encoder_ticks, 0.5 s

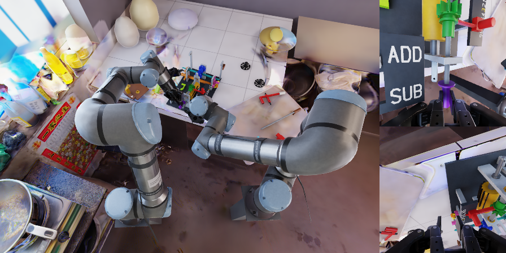R joints -34 -94 -127 -41 52 -88, 502 -94 152, 58 -24 -78, 57 80 19, 29. L joints -90 -112 -96 -80 65 32, 524 62 123, -28 -43 -86, -40 -76 51, 14. Camera -122 18 1068, 47 0 -89, -4 -100 -2
1667,983,607,1586,2638,1049,29,1025,774,955,1134,2786,2413,14

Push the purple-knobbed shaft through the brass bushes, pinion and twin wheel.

1667,983,607,1586,2638,1049,29,984,792,948,1197,2865,2345,0
